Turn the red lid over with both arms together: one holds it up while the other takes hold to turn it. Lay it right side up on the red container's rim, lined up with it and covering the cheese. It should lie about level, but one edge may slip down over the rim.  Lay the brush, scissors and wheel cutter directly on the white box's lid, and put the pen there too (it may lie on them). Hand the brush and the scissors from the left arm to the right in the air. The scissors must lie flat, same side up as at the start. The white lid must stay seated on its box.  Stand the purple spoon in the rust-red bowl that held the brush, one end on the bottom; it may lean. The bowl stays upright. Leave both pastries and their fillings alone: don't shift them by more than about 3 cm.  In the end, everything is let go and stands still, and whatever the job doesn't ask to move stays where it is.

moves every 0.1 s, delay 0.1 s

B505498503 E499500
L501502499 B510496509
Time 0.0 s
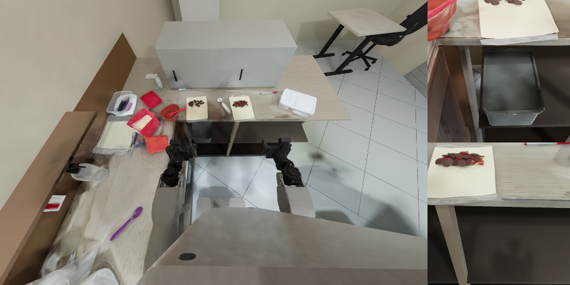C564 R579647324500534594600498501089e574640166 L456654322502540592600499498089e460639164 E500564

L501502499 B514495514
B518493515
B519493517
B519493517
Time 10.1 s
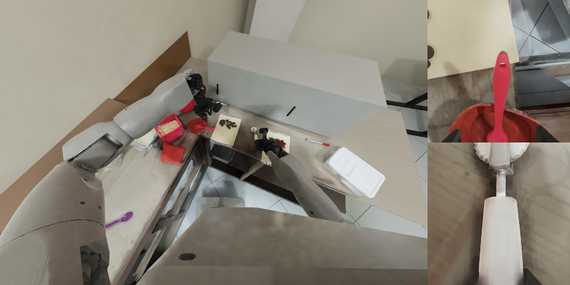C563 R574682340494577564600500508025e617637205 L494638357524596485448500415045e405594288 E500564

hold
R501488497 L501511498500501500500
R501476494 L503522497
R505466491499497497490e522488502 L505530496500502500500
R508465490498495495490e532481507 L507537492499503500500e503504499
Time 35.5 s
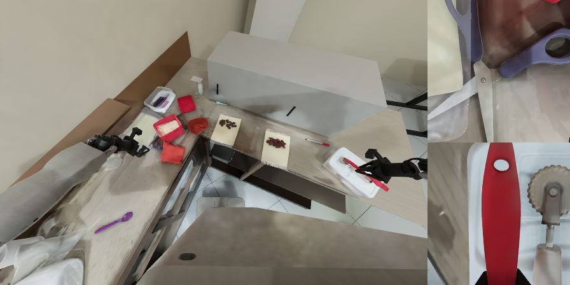C563 R685655283484596522580500560014e672516210 L394665327519592535585503447088e361579208 E500564

L494505493499495500500e510521486
L494503495500496500500e509518488
L494502496500496500500e508516489
L495502496499496500500e507513491
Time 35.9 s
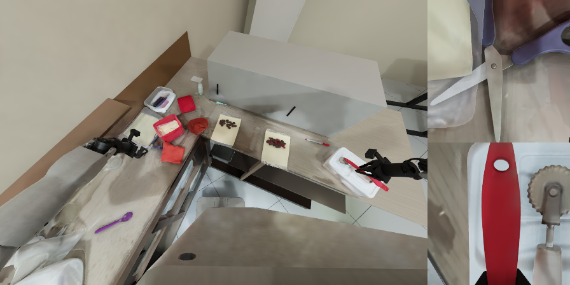C563 R685655283484596522580500560014e672516210 L391666325515592536588504452088e364586203 E500564

L497502496499497499500e506511492
L498500497e505507494
L498499499e502504496
Le501501498
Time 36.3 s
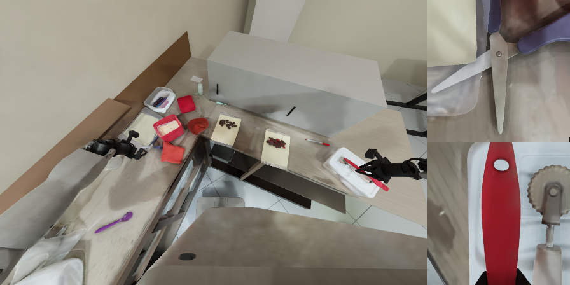C563 R685655283484596522580500560014e672516210 L389667324515593535589503454088e366589201 E500564

hold
L501499499
L501499499
L501499499
L501498500
L501498500
L500498500
L500498500
L501498500
L500497501
L500498500
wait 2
R499513500 L501509501500499501460
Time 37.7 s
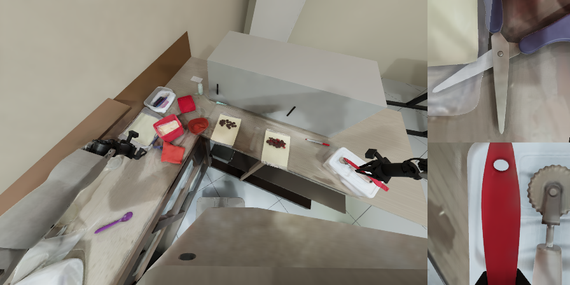C563 R685655283484596522580500560014e672517210 L389668324515592535589503454088e367591201 E500564

R498528501500501499490 L501521502501499501460
R496525500 L502517502501499500460
R494519498 L501512504501499499474e497494508
R496514500 L500511506501499500490e494491512
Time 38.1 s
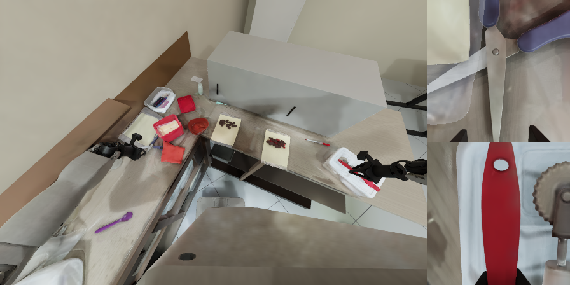C563 R683665283484596521580500559014e674524210 L390675323515592536590503456029e368593202 E500564

R502510502 L498514506
R500509502 L498512509
R499505501 L499510507
R498501500 L501509504e498496508
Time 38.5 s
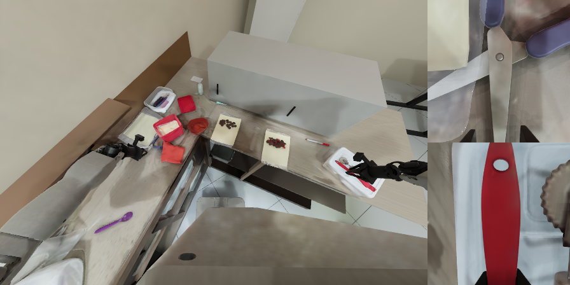C563 R684669283485596521580500559014e674527210 L390681325514593535590503456027e367592205 E500564

R500498501 L500506502e496492508
R500498501 L499504501
R500498501 L496499503500501501473
R500497501 L497498502500500501473
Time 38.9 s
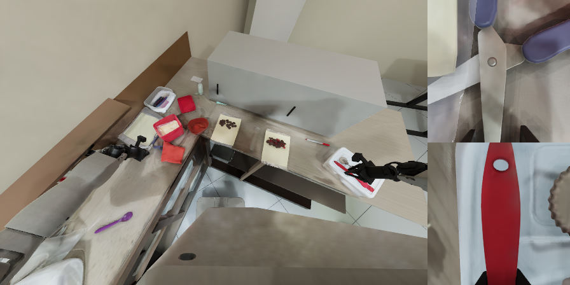C563 R684669283485596521580500559014e674528210 L390684326514592535590504456014e367592207 E500564

R500497501 L500498500500500500486
R500498501 L501499500500500500491
L501499500500500500491
R500498501 L501498500501500500491
R501498501 L498496495
R501498501 L495494490
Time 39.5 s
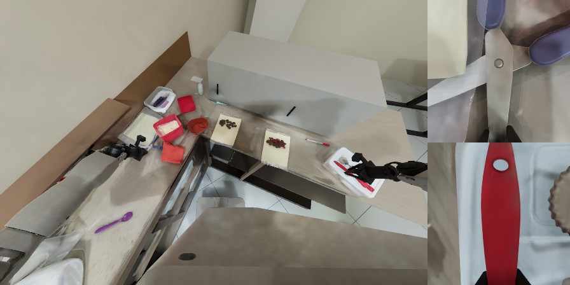C563 R684669283485596521580500559014e674528210 L390684325514592536590504456010e366591206 E500564

L492496479e489472491
R499498499 L489497473e487466488
R499498499 L490498467
L493499463e494474477
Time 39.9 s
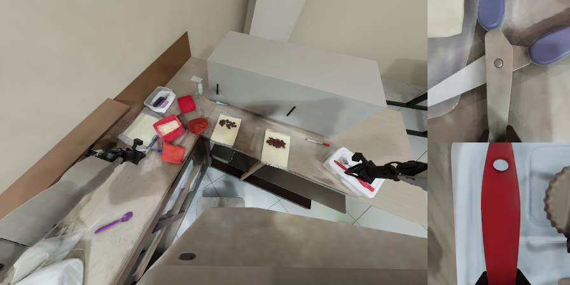C563 R684669284485596522580499559014e674528210 L386683318513592536590504457010e364585202 E500564

L498500461e498482472
L503502458e502488468
L503501466e505495471
L503502474e507501475
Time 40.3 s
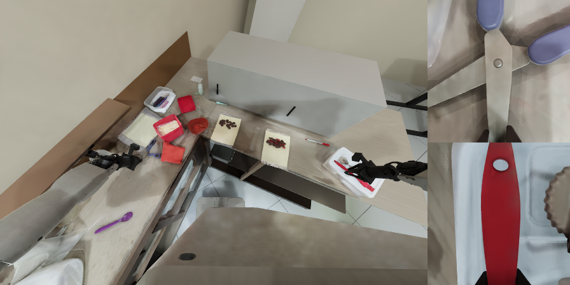C563 R684669284485596522580499559014e674528210 L385682310513592536590505456010e363581196 E500564

L503503484499500499518
L503501494499500499518
L502497500500501500515
L501498500
